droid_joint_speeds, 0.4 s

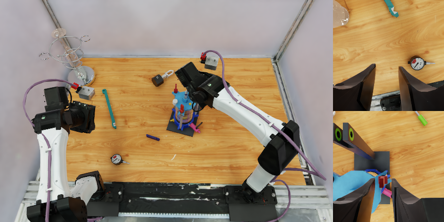R joints 43 95 91 -52 42 45, 355 -106 232, 75 -21 -63, -28 -96 -1, 25. L joints 15 56 61 -63 16 25, 216 325 202, 55 -15 -82, -26 -97 0, 30. Camera -163 7 962, 50 3 -86, 2 -100 -2

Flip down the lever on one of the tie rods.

[-0.01, 0.01, -0.01, -0.01, 0.00, 0.00, 0.74, 0.00, 0.00, 0.00, 0.00, 0.00, 0.00, 0.67]
